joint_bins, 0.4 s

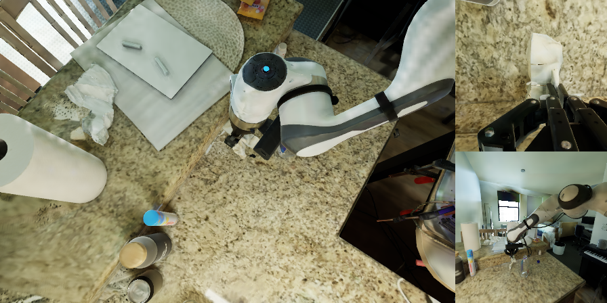R joints 2 56 24 -81 -29 136 42, 694 266 103, 7 2 -100, 8 100 3, 8. Camera 591 495 821, 14 -23 -96, -85 -52 0

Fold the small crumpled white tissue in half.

129 133 125 129 127 132 128 0
